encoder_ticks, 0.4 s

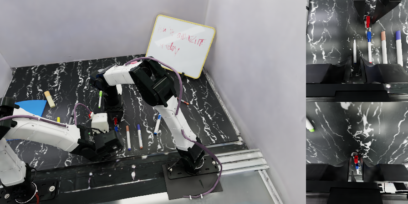R joints 44 124 94 -57 4 47, 284 -17 14, 8 -2 -100, -5 -100 1, 34. L joints -80 97 46 -25 -49 -69, 151 31 19, 77 -4 -64, -5 -100 0, 30. Camera -304 -102 765, 66 -10 -75, -15 -99 0
2543,3461,3115,1402,2089,2585,34,1141,3153,2574,1767,1496,1263,30

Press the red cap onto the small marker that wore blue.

2545,3456,3118,1399,2088,2583,0,1144,3153,2575,1771,1500,1264,0
